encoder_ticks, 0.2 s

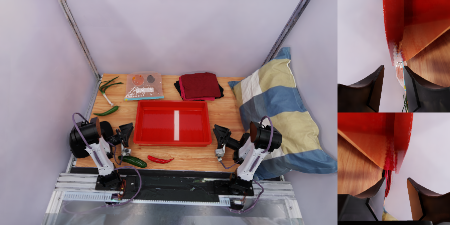R joints -16 115 10 86 -74 -111, 306 -230 73, 51 85 -10, 2 10 99, 40. L joints 23 113 11 79 82 115, 299 255 74, 51 -86 -6, -1 6 -100, 37. Camera -166 32 995, 53 1 -85, 3 -100 1
1869,3352,2160,3022,1209,789,40,2314,3339,2173,2949,2984,3352,37

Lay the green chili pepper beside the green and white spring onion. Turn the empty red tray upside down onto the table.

1870,3337,2161,3004,1211,778,40,2312,3340,2178,2951,2975,3349,37
